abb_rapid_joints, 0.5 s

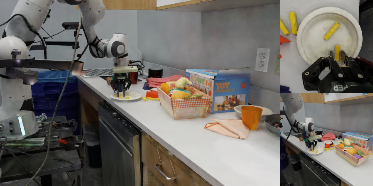R joints 3 28 25 -118 -19 143 -44, 520 276 18, 0 0 -100, -100 9 0, 31. Camera 90 -1118 372, 36 91 -23, 93 -37 0
MoveAbsJ [2.7,28.0,25.2,-118.1,-19.3,142.9,-44.2], vmax, fine, tool0;
g_MoveTo 30.5;

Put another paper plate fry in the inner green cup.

MoveAbsJ [2.5,27.5,25.4,-118.6,-19.0,142.9,-44.3], vmax, fine, tool0;
g_MoveTo 0.0;
